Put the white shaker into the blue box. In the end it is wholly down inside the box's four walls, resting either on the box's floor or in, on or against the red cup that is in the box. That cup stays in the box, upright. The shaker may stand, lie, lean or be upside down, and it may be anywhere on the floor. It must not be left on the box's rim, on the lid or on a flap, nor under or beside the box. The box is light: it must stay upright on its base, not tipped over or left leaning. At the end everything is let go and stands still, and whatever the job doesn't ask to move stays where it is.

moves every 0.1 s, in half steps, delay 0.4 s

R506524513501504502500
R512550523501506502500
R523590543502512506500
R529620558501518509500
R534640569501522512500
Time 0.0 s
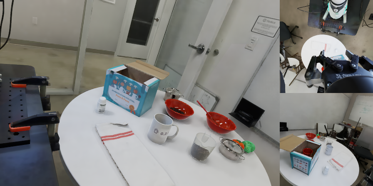C525 R468498396501598482433514573084e378418329

R538652574502526513500
R540656577502528516500
R542658576502530516500
R542656576503532518500
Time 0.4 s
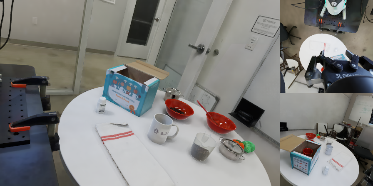C525 R471510401499599483436513576084e385415334

R543656577504532517500
R542658576504532517500
R539660573503532515500
R536664568503530515500
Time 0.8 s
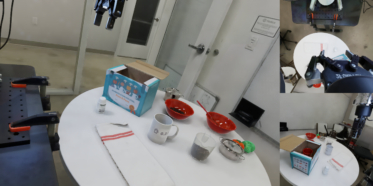C525 R476532410492598484445509583084e404411348

R534666564503528515500
R532666556502524513500
R531666547503522510500
R527652537501516509500
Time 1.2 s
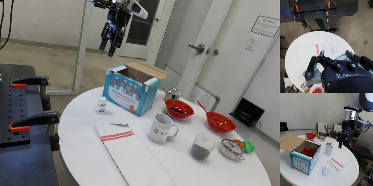C525 R480555419484598488457504590084e427414362

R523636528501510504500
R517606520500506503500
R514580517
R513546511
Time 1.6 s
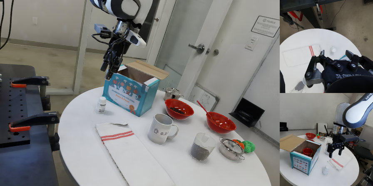C525 R483579426477597491466500594084e446425374

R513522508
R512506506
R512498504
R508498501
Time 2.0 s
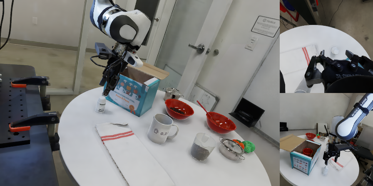C525 R484595428474596493469498595084e457436380

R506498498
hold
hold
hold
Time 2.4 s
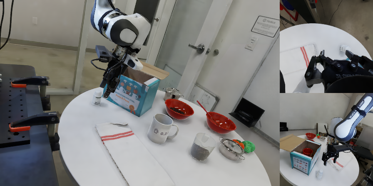C525 R485597429474596493469498595084e459438382

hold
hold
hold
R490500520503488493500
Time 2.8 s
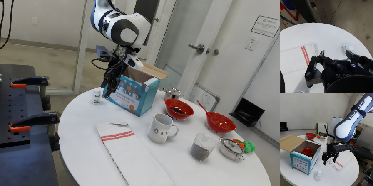C525 R486597429475597492469500595084e458438382

R480500541507478485500
R473500559512468479500
R465500562513464476500
R465500557514462475500
R468498552514462475500
R472510547514466478500
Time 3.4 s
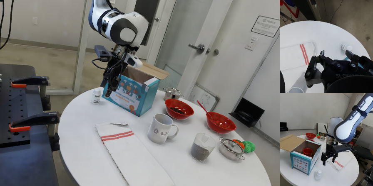C525 R485597432479598493463499593084e457438384

R474524543512472482500
R481538528506482488500
R489552515504490495500
R496552505
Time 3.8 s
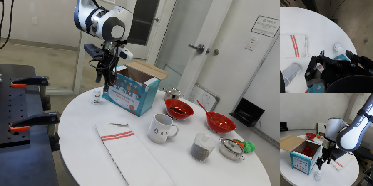C525 R480598443493600497445499584084e452439390

R506548501
R510534503
R508522504
R505512507
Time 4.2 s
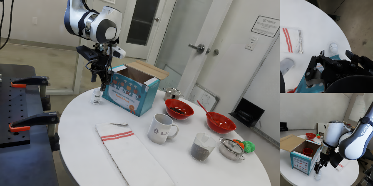C525 R477602447499600499437500578084e448441396

R503508505
R503506505502500499460
R502506503502500499460
R501506502502500499460
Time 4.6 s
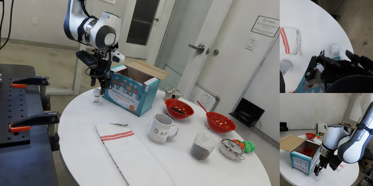C525 R477606447499600499437500578084e450444398

R500506503502500499460
R500504500500500500460
R500502500500500500460
R500500500500500500460
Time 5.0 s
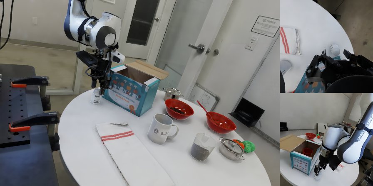C525 R477606447500600500437500578067e450445398

R500498500500500500464
R500498500500500500464
R500498500500500500464
hold
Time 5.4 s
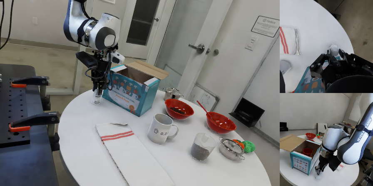C525 R477607447500600500437500578036e450445398

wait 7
R500468500
R500438500
R499388498500506503490
R494348492496510505490
R488316484494518509490
R485300479492524513490
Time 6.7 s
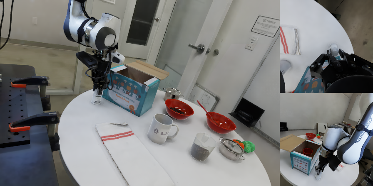C525 R478606448500600500437500578036e450444398

R484296477492528516490
R485300479493528517490
R520334503493528517490
R553368529494528519490
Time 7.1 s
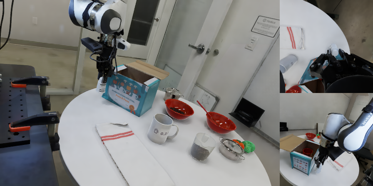C525 R480588450499600500441500581036e445434389

R589434559494528519490
R612492582495528521490
R613536586496524518490
R605560589496518518490
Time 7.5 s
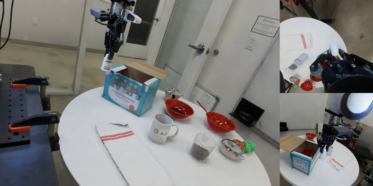C525 R482560450494600496454501589036e436422377

R582560577499512516490
R562546566499506513490
R535526546501504512490
R514510530500502510490
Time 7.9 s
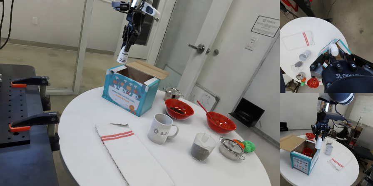C525 R498553458490599495465501594036e442426380

R500502517501502509490
R494498512500500507490
R490498507500500507490
R487500506500500507490
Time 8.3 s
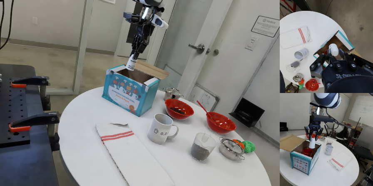C525 R509560466487599494469501595036e451436388

R489502508502500506490
R490502507502500506490
R493502505
hold
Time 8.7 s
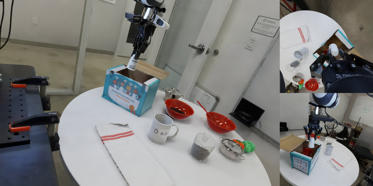C525 R509560467486599494469501595036e452437388

hold
hold
hold
hold
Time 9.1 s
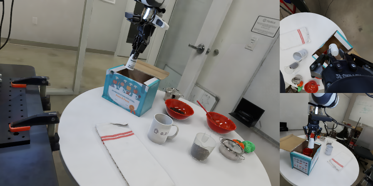C525 R508560467484598494470501595036e452438389

hold
hold
hold
hold
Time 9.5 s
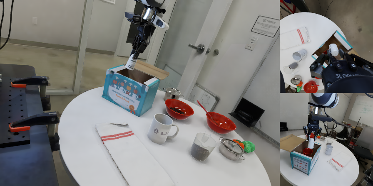C525 R508560468483598495469500595036e452438389

R501528504
R501558509
R502592513
R507618517
R510632517
R512636516
R513628515501498494490
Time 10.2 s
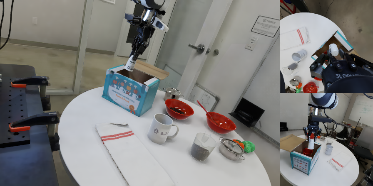C525 R508563467482598494469500595036e453440390

R515618514501498494490
R517602510501496492490
R519592509501496492490
R519576509499496491490
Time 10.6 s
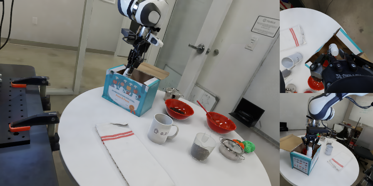C525 R507581468480598495470499595036e458449394

R517566507499496491490
R517552507499496491490
R517542507497496490490
R518528504497496490490
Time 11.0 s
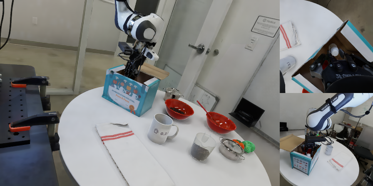C525 R506596468479598496470498595036e462458397

R518518504499496488490
R517510503499496488490
R516508501497496490490
R514506500499496491490
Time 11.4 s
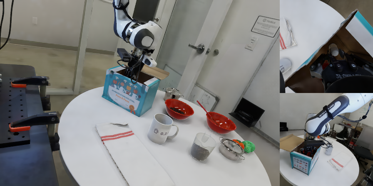C525 R506603469479598495470498595036e463463399

R514506500499496491490
R510506500499498491490
R504506499
R502504499
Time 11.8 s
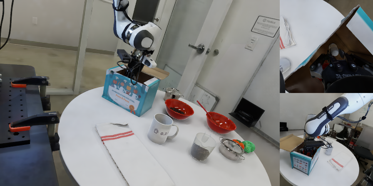C525 R507604469480598496470498595036e463464400

hold
hold
hold
hold
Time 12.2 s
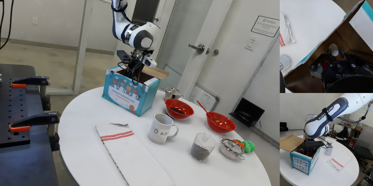C525 R509605470483598495468499595036e463465400

hold
hold
hold
hold
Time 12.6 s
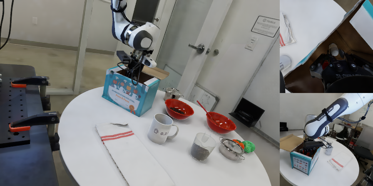C525 R509605470484599495468500595036e462465401

hold
R498498497500500503521
R498498497500500503521
R498498497500500503521
R497498500500500503515
R497498500501500502506
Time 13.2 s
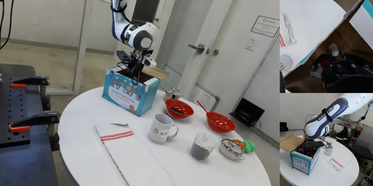C525 R509605470484599495469500595036e462465401

R496498501
R496498501
R497498502
hold
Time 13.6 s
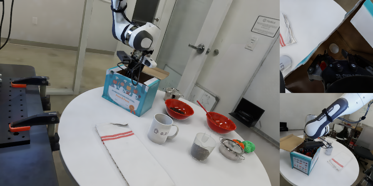C525 R509605469484599495469500595057e462465401

hold
hold
hold
R500484500
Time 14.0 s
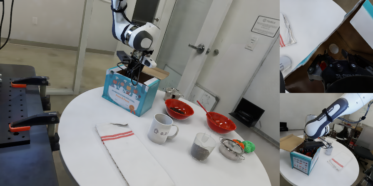C525 R509605469483598495469500595057e463465400

R500472500
R499446498
R498424497
R495394493
R493372493
R491358491
R489350491
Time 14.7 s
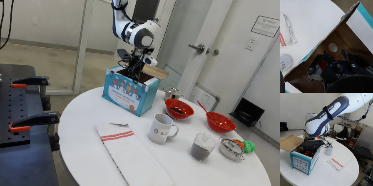C525 R509602470484599496469499595057e462462400

R489352491498500501527
R487356492500502503527
R485378493500502503524
R487398495500504503515
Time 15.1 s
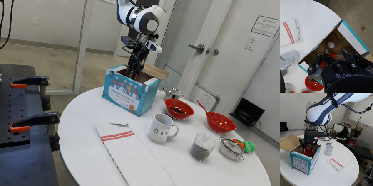C525 R510584471484599495468499595057e459452396

R488438496501504504506
R489472498
R490494500
R491506501
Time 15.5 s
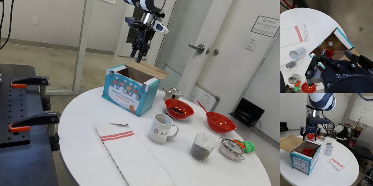C525 R510563470485599494467501594081e454441391

R492504506
R493502507
R496500508
R499500506
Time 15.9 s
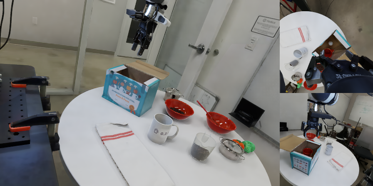C525 R509556469485599494467501595083e452438389

R501500504
R502502503
R502502503
R502502503
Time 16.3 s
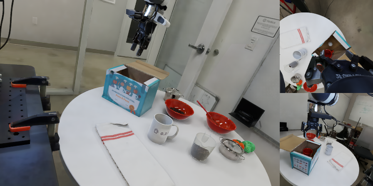C525 R508557469483598495469500595083e452438389

R502502503
R502502503
R502502503
R502502503
R502502503
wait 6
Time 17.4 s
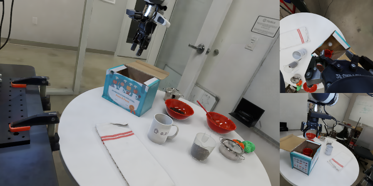C525 R508557469483598495469499595083e452438389

hold
hold
hold
hold
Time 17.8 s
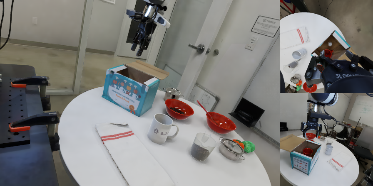C525 R509557470483598495469499595083e452438389

hold
hold
hold
hold
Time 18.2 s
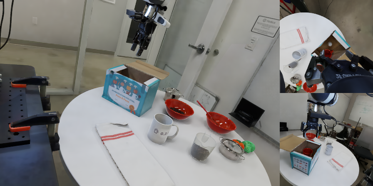C525 R509557470483598495469499595083e452438389

hold
hold
hold
hold
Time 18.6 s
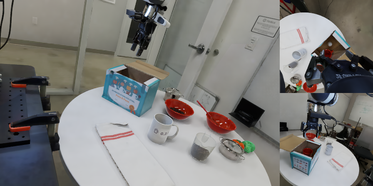C525 R508557470483598495469499595083e452438389

done
